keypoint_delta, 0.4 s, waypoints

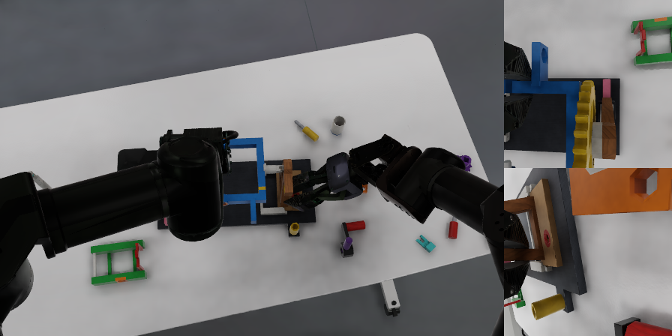R 76 1054 346, -78 61 -13, 3 -17 -98, 14. L -83 946 307, 0 100 0, -4 0 100, 14. Camera 1099, 0 93 37, 100 0 0

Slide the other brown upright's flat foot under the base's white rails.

R501500500499502513500497488 L500500500500500486499500514
